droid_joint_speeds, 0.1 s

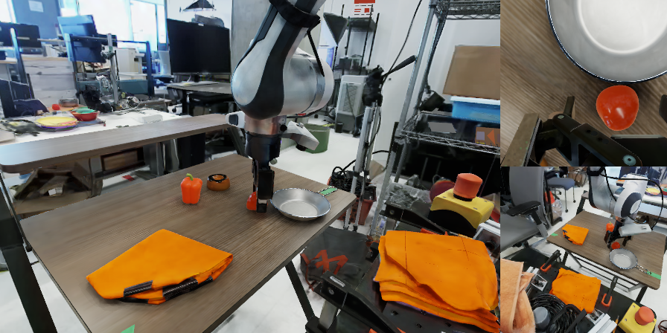R joints 3 47 -6 -107 9 154 -55, 611 -37 17, -1 0 -100, -72 70 1, 88. Camera 253 411 331, 61 -70 -37, -74 -67 5

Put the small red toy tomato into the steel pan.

[-0.03, 0.01, 0.02, 0.01, 0.03, 0.01, -0.03, 0.04]
